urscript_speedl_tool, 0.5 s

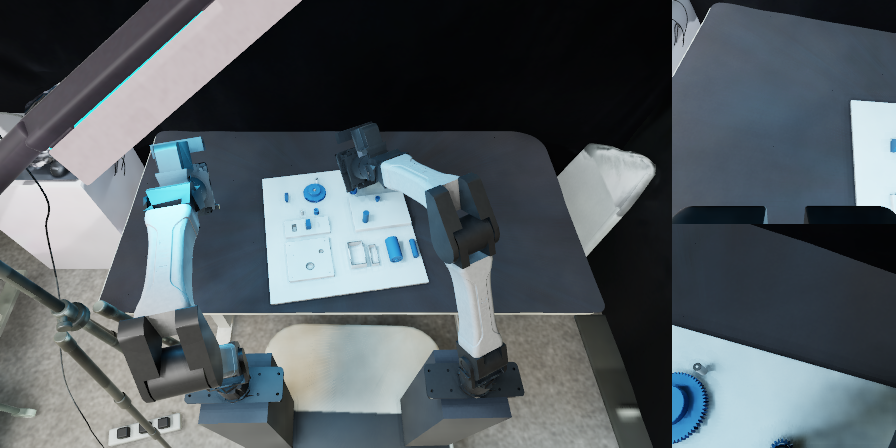R 51 861 696, -29 73 62, 91 0 42, 47. L -286 721 518, -16 70 69, 97 0 23, 0. Camera 917, 0 84 55, 100 0 0

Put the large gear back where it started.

speedl(in_tool([0.032, -0.079, 0.000, 0.08, -0.05, -0.08]), a=5) # right
rq_move(93) # right
speedl(in_tool([0.000, 0.000, 0.000, 0.00, 0.00, 0.00]), a=5) # left
rq_move(255) # left
